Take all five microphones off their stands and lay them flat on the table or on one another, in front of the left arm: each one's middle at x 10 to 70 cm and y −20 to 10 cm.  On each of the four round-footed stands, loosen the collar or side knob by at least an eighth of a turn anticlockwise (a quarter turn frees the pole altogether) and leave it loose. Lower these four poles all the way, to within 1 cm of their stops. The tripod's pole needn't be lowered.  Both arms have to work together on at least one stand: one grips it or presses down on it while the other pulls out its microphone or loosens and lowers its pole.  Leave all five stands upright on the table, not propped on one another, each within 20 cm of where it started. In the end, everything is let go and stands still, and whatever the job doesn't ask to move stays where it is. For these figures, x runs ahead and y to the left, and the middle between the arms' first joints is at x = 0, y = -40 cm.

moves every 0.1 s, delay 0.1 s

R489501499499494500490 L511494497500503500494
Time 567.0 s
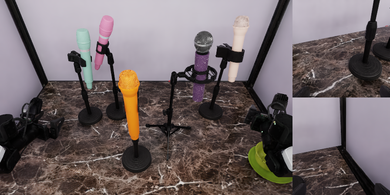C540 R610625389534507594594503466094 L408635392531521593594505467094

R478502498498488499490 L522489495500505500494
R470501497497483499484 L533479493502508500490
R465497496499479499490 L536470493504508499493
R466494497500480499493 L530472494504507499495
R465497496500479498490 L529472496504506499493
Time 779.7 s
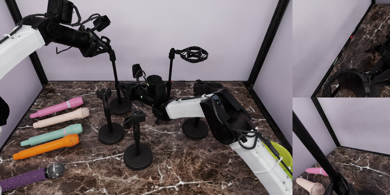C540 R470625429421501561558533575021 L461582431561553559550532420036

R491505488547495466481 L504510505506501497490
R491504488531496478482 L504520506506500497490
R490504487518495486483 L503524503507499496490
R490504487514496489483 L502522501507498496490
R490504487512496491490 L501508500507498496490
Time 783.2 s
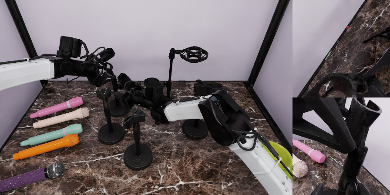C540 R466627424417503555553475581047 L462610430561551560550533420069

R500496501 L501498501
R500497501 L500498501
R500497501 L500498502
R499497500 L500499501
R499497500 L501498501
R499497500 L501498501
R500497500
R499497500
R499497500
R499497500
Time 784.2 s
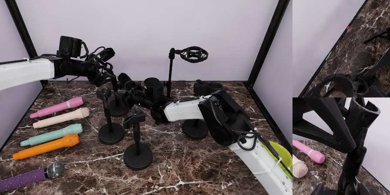C540 R466627424417503555553475581047 L462610430562551560550534420069

R500497500
R500497500
R500498500
R500498500
R508495494502500500500 L498494497498501501500
R516492489503500501500 L496489493496501501500
R525496482501500499500 L494478491496500501500
R529491481501500499500 L493468490
R528482484502500499500 L492463491
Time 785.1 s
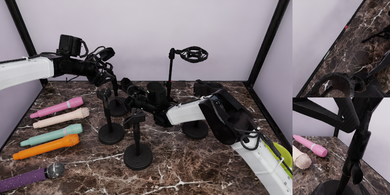C540 R470632420417507555552476582047 L462609429562553558549532419069

R520476490504500501500 L492470493
R512479494504500501500 L493477495
R506486496503499501500 L493485496498499501500
R504493496 L494488498499499500500
R504495496 L494488498
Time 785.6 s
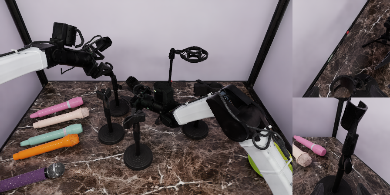C540 R475628418418505556554475581047 L461598428562551559549533419069

R504495496 L494486499
R504494496 L494483499
R502491498 L494481499501499499500
R501492499 L495482499
R499495499 L495487498
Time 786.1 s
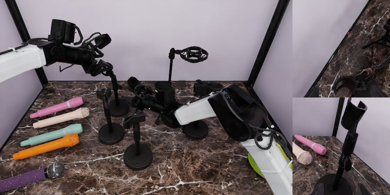C540 R477627417417505556553474581047 L461595427563550560550533420069

L495490499
R499503499 L495492499
R499503500 L495492499
R499503500 L495492499
R499503500 L495492500
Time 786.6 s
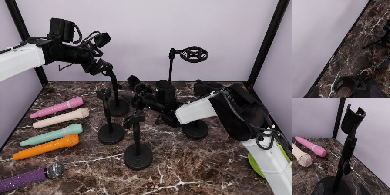C540 R477626417417505556553474581047 L460594427562551560550533420069

R499503500 L497494499
R500503500 L499498499
R500503500
R500503500 L501503500
R500503500 L501503500
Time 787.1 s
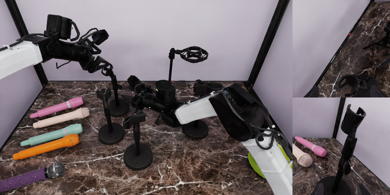C540 R477626417417504556553474581047 L459592427562550560550533420069

R500503500 L501503500
R500503500 L501502501
R500503500 L501503501
R500503500 L501502500
R500503500 L501502500
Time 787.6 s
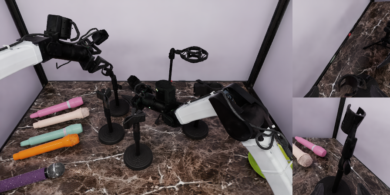C540 R477626417417505556553474581047 L459592427562550560551533420069

R500503500 L501502501
R500502500 L501502501
R500503500 L501502500
R500502500 L501502500
R500502500 L501502500
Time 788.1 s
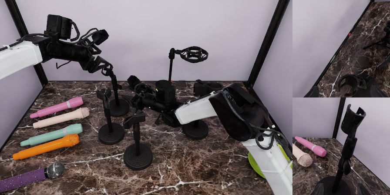C540 R477626417417504556553474581047 L459592427562550560551533420069

R500502500 L500502501
R500502500 L500502501
R500502500 L500502501
R500502500 L501502500
R500502500 L501502500
R500502500 L500502501
R500502500 L500502501
R500502500 L500502501
R500502500 L501502500
L500502501
L500502501
L500502501
L500502501
done
